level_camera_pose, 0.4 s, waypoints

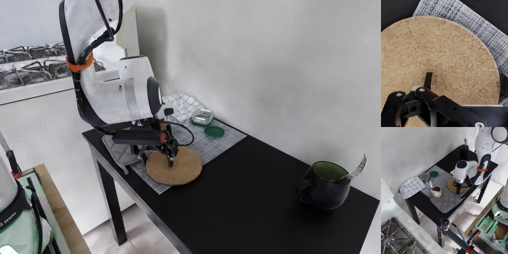R -93 489 544, 17 99 -4, -96 17 23, 88. Camera 499, 1 53 85, 100 -3 0
R477622386517599496404517523088

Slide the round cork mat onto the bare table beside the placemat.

R477622386517598495404517523088
